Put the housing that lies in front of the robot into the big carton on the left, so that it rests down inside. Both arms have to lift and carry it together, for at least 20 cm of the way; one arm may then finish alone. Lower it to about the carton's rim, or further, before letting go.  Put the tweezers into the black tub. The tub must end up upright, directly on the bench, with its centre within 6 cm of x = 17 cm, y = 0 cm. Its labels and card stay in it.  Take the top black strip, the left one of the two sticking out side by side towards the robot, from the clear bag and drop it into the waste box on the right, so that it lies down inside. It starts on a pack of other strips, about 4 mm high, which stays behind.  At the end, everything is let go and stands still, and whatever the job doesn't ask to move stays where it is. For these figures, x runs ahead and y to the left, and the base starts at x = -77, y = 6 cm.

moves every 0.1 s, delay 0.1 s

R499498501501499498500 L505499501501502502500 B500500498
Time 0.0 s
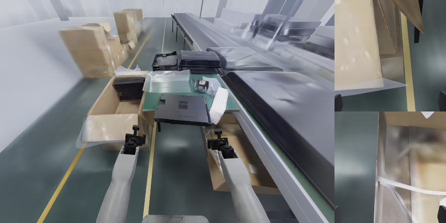C546 R588688355508565576599487501089e579653205 L444682360493561579599515497089e449653209 E500547

R498497500502497495500 L512496503503503504500
R495493501506493489500 L523492505507507511500
R495489502509490484500 L534490505509510516500
R495487502511487479500 L543487505511514520500
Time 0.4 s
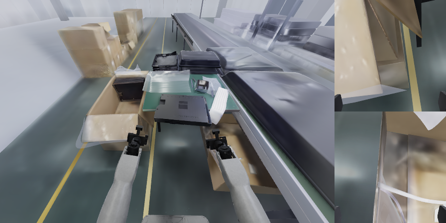C546 R586686356509559580597477506089e583653204 L450680361492556583596525492089e448653208 E500547

R495486502512486476500 L543485506513514523500
R494484502512486476500 L544484508514515524500
R495484503512486476500 L545484509513515524500
R493483503513485475500 L544482511513515524500
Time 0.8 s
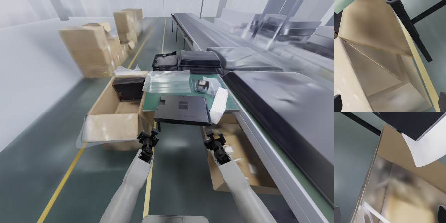C546 R582680358510541591581444517089e595650202 L469676362495538592580557481089e441652208 E500547

R494484504512485475500 L544479512514515524500
R494482505512486476500 L545480512515515524500
R495480507513486476500 L545482511514515523500
R494482507513486476500 L544482511514515523500
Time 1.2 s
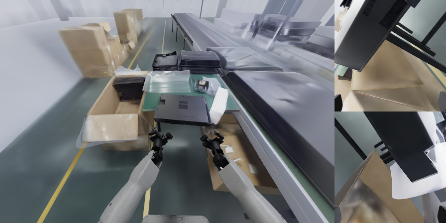C546 R576672359501522598553417518089e608646203 L488671363506520598551584480089e435650215 E500547

R494484506513486475500 L544480512514514524500
R495484506512487477500 L541480512513513522500
R496484506511488479500 L539481512512513520500
R498487506509490483500 L530483511510510517500
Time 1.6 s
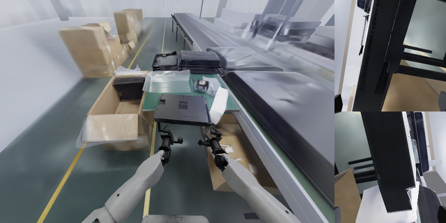C546 R572666361486506599520402509089e619641208 L507666365521506597518598490089e431648226 E500547

R499489505507492486500 L525486509509508514500
R500494503504495491500 L517490507506505508500
R500496501502497494500 L512494505503504505500
R501499500501499497500 L506495504502502502500
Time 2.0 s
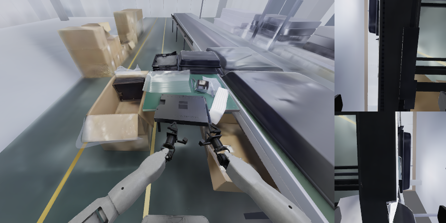C546 R570662363477500597502400501089e625637212 L515662367530501595501600499089e429645233 E500547

L504497502
L503497502
R501502500 L503497501
R501502500 L503497501
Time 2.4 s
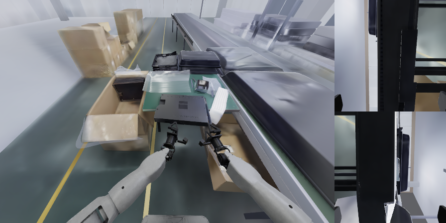C546 R570661363477500597501400500089e626637213 L516662367531501595500600499089e429645234 E500547

L503497501
L502498500
L502499500
hold
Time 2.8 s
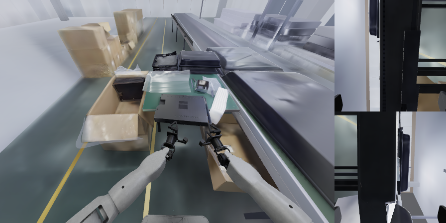C546 R571662363477500597500400500089e626637213 L516662368531500595500600500089e429645235 E500547

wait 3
R499502504 L501501505
R497504509 L503502509
R494506518 L505504519
R490507525 L510503525499500500500
R488504530 L512501530
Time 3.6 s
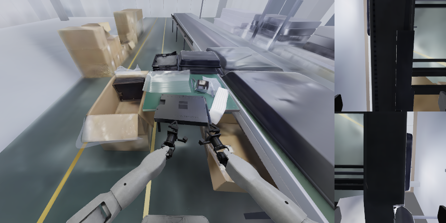C546 R571665367477501597499400501089e624638217 L517664372531501595498600499089e432645238 E500547

R488501532 L512498532
R490498529 L511498528
R491496525 L509498523
R493497516 L505498516
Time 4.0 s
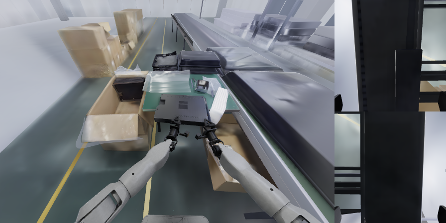C546 R568665378477500597500400500089e617640226 L521664383532502595498600499089e439644246 E500547

R495499510 L504499510
R496501504499499501460 L502500505500500499460
R497502501499499501460 L501500502500500499460
R497501500500500501460 L500501500500500499460
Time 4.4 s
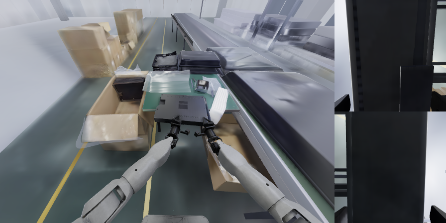C546 R567665382477500597500400500065e615640229 L523664386532501595498600499064e442643249 E500547

R498500500500500500460 L500500500500500500460
R497500500500500500460 L499501500499500500460
R497500500499500500460 L499500501500500499460
R497501500499500500460 L499500501500500499460
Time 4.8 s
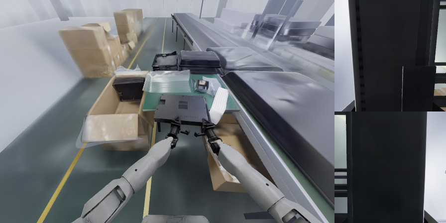C546 R567665382476500597500400500048e615640229 L523664386532501595498600500049e442643249 E500547

R498497498500500500490 L499497498
R498493497 L500492497501500500490
R498485493502500500490 L498482493503499500490
R498474491504500500490 L497473491504499499490
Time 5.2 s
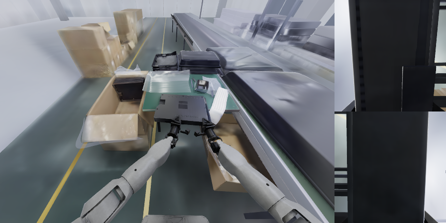C546 R566664382477501597499400500047e616640229 L522662386532502595498600499048e441643249 E500547

R495468488506499500490 L497464489506500499490
R495467487506499500460 L496463488507501499460
R490465489506499500460 L491463488507500499460
R485465490506498500460 L486462489507499500460
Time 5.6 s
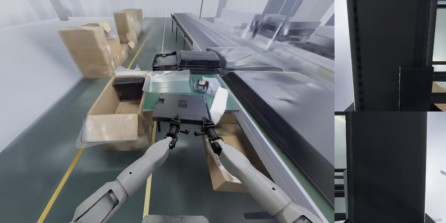C546 R564655378477498597500400497045e619639226 L520654382531499595499600502046e435643246 E500547

R476469493505497500490 L476466490506498500490
R470474494505497500490 L470471491506498500490
R460479496504496500490 L460477491505496500490
R453481498503496501490 L454478491504496500490
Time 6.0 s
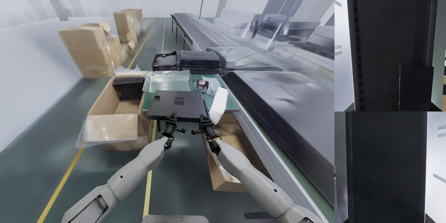C546 R556646375474494596499400494045e618639226 L511645378529495596500600505046e427642242 E500547

R448481499502495501490 L450478491504495500490
R446481499503495501490 L448477492504495501490
R447480500503494501490 L448477492504495501490
R448480500503495501490 L448478492504495501490
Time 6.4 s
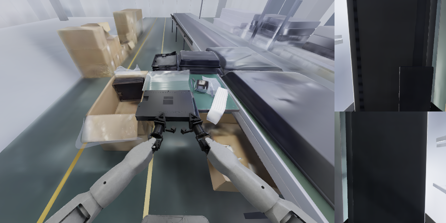C546 R536642375468494595500400494045e611641232 L492641375523496597499600505046e414639235 E500547

R447481500503495500490 L448478492504495500490
R447482500503495501490 L448479492504495501490
R447482499503494501490 L449478491504495501490
R447481499503494501490 L449477491505495501490
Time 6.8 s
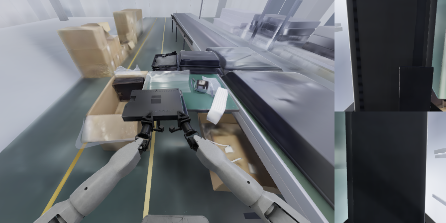C546 R516638376462494592500400494045e602643238 L472637373516496599499600504046e403634229 E500547

R450481499503495501490 L453478492505496501490
R453483499502495501490 L456479493504496501490
R461486499502496501490 L464480494504497501490
R468486499502497501490 L471481495504498501490
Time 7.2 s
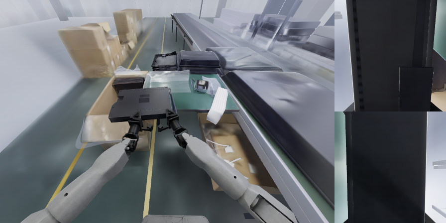C546 R498634376456494590500400493045e593643244 L454634370510496599498600504046e394629222 E500547

R479489500502498501490 L481484497504499501490
R486491500 L489485498504499501490
R494492499 L496486499505500501490
R498493499 L499487500505500501490
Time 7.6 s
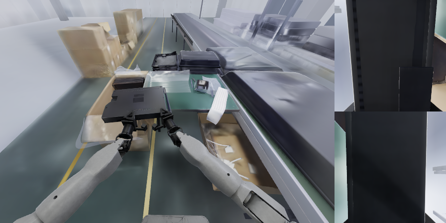C546 R490633376454494589500400494045e588643247 L446632369507496600498600504046e391627220 E500547

R499493499 L501487500505500501490
R499493499 L501487500505500501490
R499493499 L500487500505500501490
R499493499 L500487500505500501490
R499495499 L500489500503500501490
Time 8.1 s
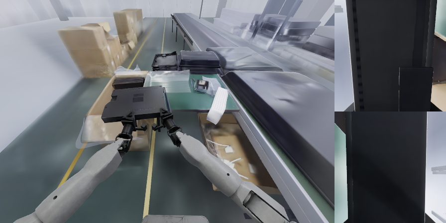C546 R490632376454493589501400492045e588643247 L446631369507495600498600506046e391627220 E500547

R499497500 L500492500
L501494500
L502497500
L501498500
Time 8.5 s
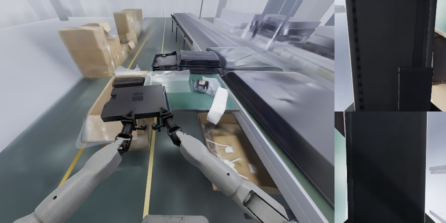C546 R490630376454492588501400491045e588643248 L446630369507493600497600507045e391627220 E500547

L501498500
L501498500 B505501497
L501498500 B510501495
B515501494
B518501493
R501502500 B520502492
R501502500 B520502492
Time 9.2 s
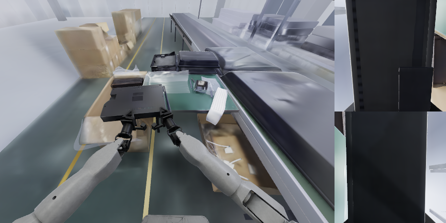C546 R490629380455492589501400491045e587643251 L446629374508493599497600507045e390626225 E500547

B520502492
B520502493
B520503493
B520503493
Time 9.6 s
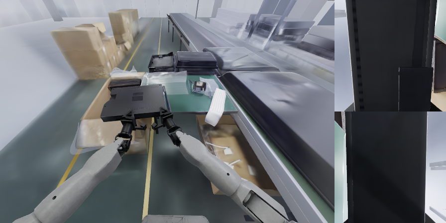C546 R488632380454492589501400491045e586646251 L444632373507493599497600507045e389629224 E500547

B520503493
B520503493
B519503493
B519503492
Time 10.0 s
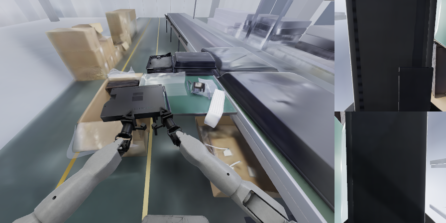C546 R490633380456492589501400491045e586646250 L446632374509493599497600507045e388629225 E500547

B519503492
B520503492
B520502493
B520502493
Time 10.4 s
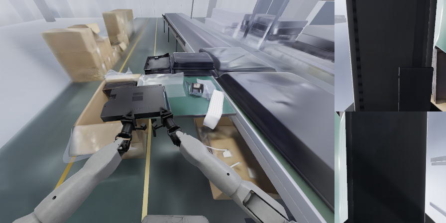C546 R491629382454492588501400491045e589642254 L447628375507493600497600507045e392625225 E500547

B520502493
B520502493
B520502492
B520502493
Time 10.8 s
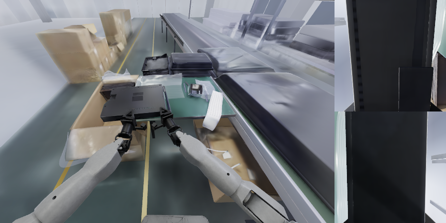C546 R485631382454492588501400491045e583645254 L441631376507493599497600507045e385628226 E500547

B520502493
B519502492
B519502493
B519502493
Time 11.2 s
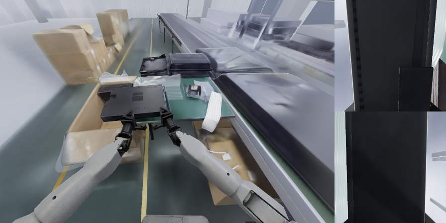C546 R487628381454492588501400491045e586642253 L444628374507493600497600507045e389625224 E500547

B520502493
B520502493
B520502492
B520501492
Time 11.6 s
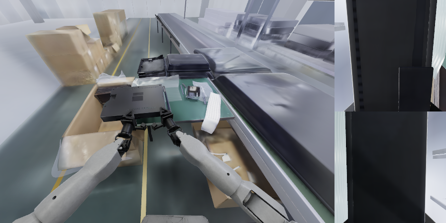C546 R492628381454492589501400491045e589642252 L448628374507493599497600507045e392625225 E500547

B520501493
B520501493
B520501493
B520501493
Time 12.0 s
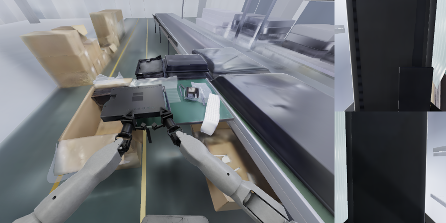C545 R491627383453492588501400491044e591640255 L448626376506493600497600507045e394623226 E500547

B520500492
B520500492
B520500492
B520500493
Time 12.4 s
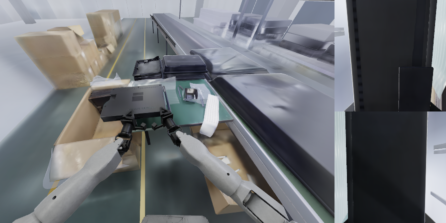C546 R492626377453492588501400491044e592639249 L449625369506493600497600507045e395622219 E500547

B520500493
B520499493
B520499493
B520499493
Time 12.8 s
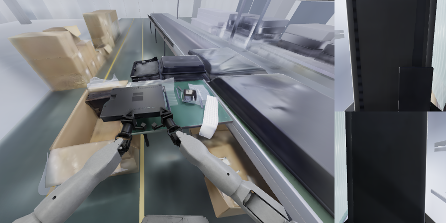C546 R489626378455492589501400491044e585639248 L445625371508493599497600507045e388622222 E500547

B520499493
B520500493
B520500492
B520500492
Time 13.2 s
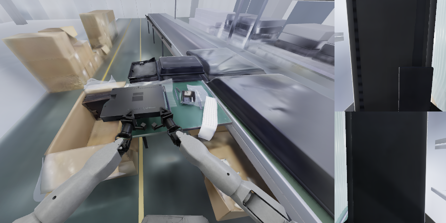C546 R492632381455492589501400491044e588645251 L448631375508493599497600507045e391628226 E500547

B520500492
B520500493
B520499493
B520499493
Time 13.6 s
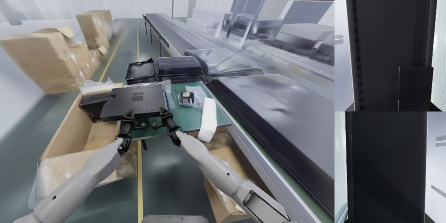C546 R489631381454492589501400491044e587644252 L446630374507493599497600507045e390627225 E500547

B520499493
B520500492
B520500492
B520500493
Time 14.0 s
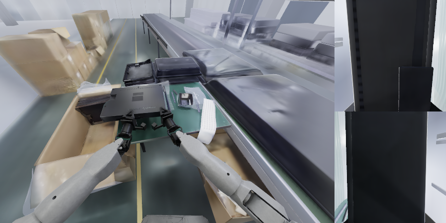C546 R491631381454492588501400491044e589644253 L447630374507493599497600507045e391627225 E500547

B520500493
B520500493
B520500493
B520499492
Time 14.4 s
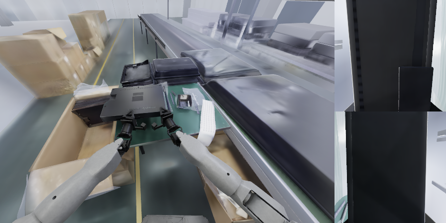C546 R492629384453492588501400491044e591642256 L448628377506493600497600507045e394625227 E500547

B520499492
B520499493
B520500493
B520500493
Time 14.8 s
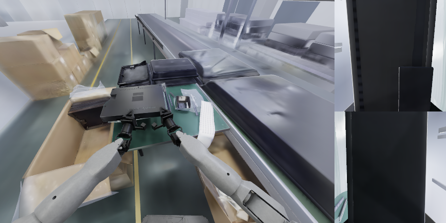C545 R491624387454492589501400491044e588638258 L447624380508493599497600507045e391621231 E500547

B520500493
B520500493
B520500492
B520500492
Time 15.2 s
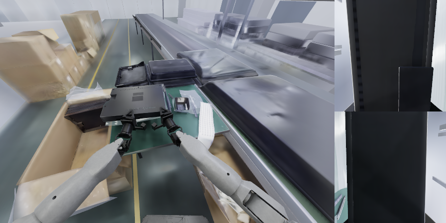C545 R490628383454492588501400491044e588641255 L446628377507493599497600507045e391625227 E500547

B520500492
B520499493
B515499495
B511499497
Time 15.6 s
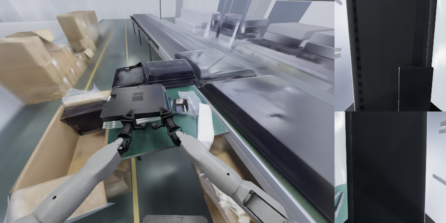C546 R491626382455492589501400491044e587639252 L447625375508493599497600507045e390622226 E500547

B506499499
hold
hold
hold
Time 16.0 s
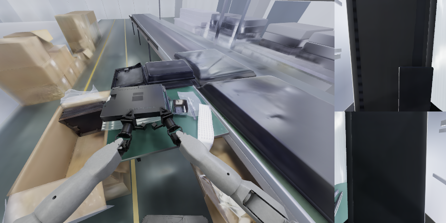C546 R489629382454491588501400491044e586642253 L445628375507493599497600507045e389625225 E500547

hold
R494499497 L494500496
R488497494500499500490 L489499493
R473493486500498499490 L474496483500499499490
R460489479 L462493476500499498490
R448486473500498498490 L455492472500498498490
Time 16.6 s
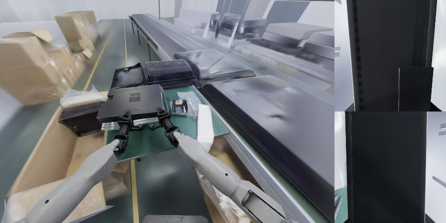C546 R483627379453492588500400491044e584642254 L439627371507493600499600507045e386623221 E500547

R465491482 L467496479
R461491480499497499490 L470498480499498499490
R474494486 L476498483
R462491481499498498490 L472498480499499499490
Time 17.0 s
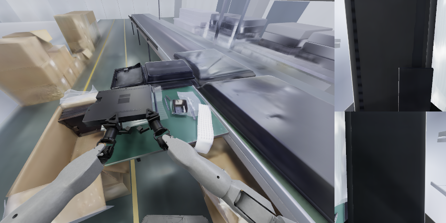C546 R468623371451493587498400491044e577643255 L424624363503493600501600507045e377614212 E500547

R472493486 L474497483499500499490
R460488481499498498490 L471496482500499498490
R472492486 L475496483
R461487480498497496537 L472498482499499497490
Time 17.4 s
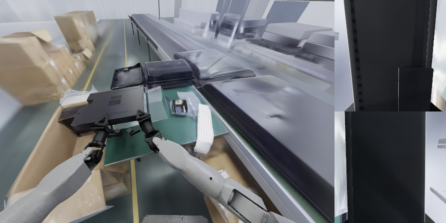C546 R456620366449495586495401491044e571642257 L413622357500494600503600506045e372607204 E500547

R473490485498497497537 L474497484499500497490
R462485481497497495533 L471497484499499496490
R479485492499500498513 L469498484498499498490
R479478484500500496500 L465503483496498496490
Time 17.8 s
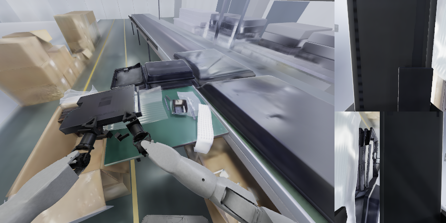C546 R442618358444502583489401495079e565641259 L402618352499494600509599506045e369601197 E500547

R489483489 L470504485497498495490
R483479479500500495500 L460504482496497493490
R491478471499500495500 L449504479495497490490
R496476461499499496500 L437506476494495488490
